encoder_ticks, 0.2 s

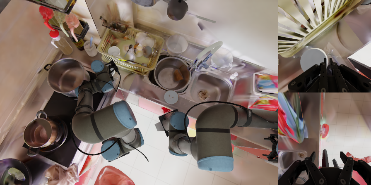R joints -205 -93 -100 -80 90 15, -331 -618 224, 0 4 -100, -76 65 3, 88. L joints -88 -105 -121 -37 82 82, 513 71 39, 11 -16 -98, -98 -17 -8, 15. Camera 27 32 1171, 24 -10 -97, -38 -92 0
-285,989,911,1136,3072,2222,88,1041,856,666,1624,2981,2976,15

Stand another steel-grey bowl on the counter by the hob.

-285,989,911,1136,3072,2222,88,1041,856,665,1625,2981,2976,24
